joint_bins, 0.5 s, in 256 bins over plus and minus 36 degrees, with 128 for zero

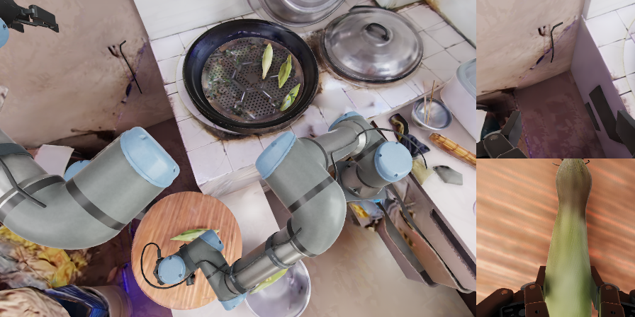R joints 32 -146 -80 -44 90 23, -265 209 177, 1 -1 -100, 99 14 0, 41. L joints -46 -53 -111 -84 70 41, 373 525 748, 50 0 -87, -3 -100 -2, 88. Camera -230 20 1221, 36 -2 -93, -7 -100 0

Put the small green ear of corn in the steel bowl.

128 130 126 129 128 128 216 128 128 128 128 128 128 255
